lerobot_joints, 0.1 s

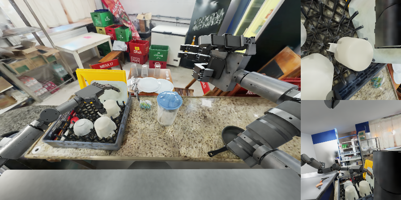R joints 154 -96 41 119 -5 -103 -46, 401 -149 587, -11 98 16, -55 -19 82, 162, tips -101 3 163, -213 -171 120, -193 -197 120, -51 -80 42, -35 -101 41. L joints -113 -48 -64 95 92 15 35, 516 318 181, -8 -18 -98, 99 13 -11, 163, tips -105 8 160, -200 183 117, -178 207 118, -47 84 40, -28 103 41. Torso joints 60. Base. Camera 35 1 744, 68 -1 -73, 0 -100 1
{"right_j1.pos": 154.0, "right_j2.pos": -95.9, "right_j3.pos": 41.4, "right_j4.pos": 119.2, "right_j5.pos": -4.7, "right_j6.pos": -103.2, "right_j7.pos": -45.6, "right_grip.pos": 100, "right_thumb_x.pos": -100.6, "right_thumb_y.pos": 3.1, "right_thumb_z.pos": 163.0, "right_index_x.pos": -213.4, "right_index_y.pos": -171.4, "right_index_z.pos": 119.5, "right_middle_x.pos": -192.6, "right_middle_y.pos": -197.5, "right_middle_z.pos": 119.7, "right_ring_x.pos": -51.3, "right_ring_y.pos": -80.0, "right_ring_z.pos": 42.3, "right_little_x.pos": -34.7, "right_little_y.pos": -101.3, "right_little_z.pos": 41.5, "left_j1.pos": -112.7, "left_j2.pos": -47.6, "left_j3.pos": -64.0, "left_j4.pos": 94.9, "left_j5.pos": 92.3, "left_j6.pos": 14.9, "left_j7.pos": 35.5, "left_grip.pos": 97, "left_thumb_x.pos": -105.4, "left_thumb_y.pos": 7.6, "left_thumb_z.pos": 160.0, "left_index_x.pos": -199.9, "left_index_y.pos": 182.9, "left_index_z.pos": 117.5, "left_middle_x.pos": -177.6, "left_middle_y.pos": 207.4, "left_middle_z.pos": 118.3, "left_ring_x.pos": -46.7, "left_ring_y.pos": 83.6, "left_ring_z.pos": 40.4, "left_little_x.pos": -28.4, "left_little_y.pos": 103.4, "left_little_z.pos": 41.0, "t1.pos": 60.2, "forward.pos": 0.0, "left.pos": 0.0, "turn_left.pos": 0.0}

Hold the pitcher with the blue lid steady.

{"right_j1.pos": 154.0, "right_j2.pos": -95.9, "right_j3.pos": 41.4, "right_j4.pos": 119.2, "right_j5.pos": -4.7, "right_j6.pos": -103.2, "right_j7.pos": -45.6, "right_grip.pos": 100, "right_thumb_x.pos": -100.6, "right_thumb_y.pos": 2.8, "right_thumb_z.pos": 163.0, "right_index_x.pos": -213.3, "right_index_y.pos": -171.4, "right_index_z.pos": 119.5, "right_middle_x.pos": -192.6, "right_middle_y.pos": -197.5, "right_middle_z.pos": 119.7, "right_ring_x.pos": -51.5, "right_ring_y.pos": -80.1, "right_ring_z.pos": 42.1, "right_little_x.pos": -34.8, "right_little_y.pos": -101.4, "right_little_z.pos": 41.5, "left_j1.pos": -120.2, "left_j2.pos": -58.1, "left_j3.pos": -64.5, "left_j4.pos": 88.8, "left_j5.pos": 92.8, "left_j6.pos": 26.5, "left_j7.pos": 39.3, "left_grip.pos": 97, "left_thumb_x.pos": -105.1, "left_thumb_y.pos": 7.7, "left_thumb_z.pos": 160.0, "left_index_x.pos": -199.6, "left_index_y.pos": 182.6, "left_index_z.pos": 117.8, "left_middle_x.pos": -177.3, "left_middle_y.pos": 207.1, "left_middle_z.pos": 118.6, "left_ring_x.pos": -46.7, "left_ring_y.pos": 83.6, "left_ring_z.pos": 40.3, "left_little_x.pos": -28.6, "left_little_y.pos": 103.6, "left_little_z.pos": 40.2, "t1.pos": 60.2, "forward.pos": -0.1, "left.pos": 0.0, "turn_left.pos": 0.0}
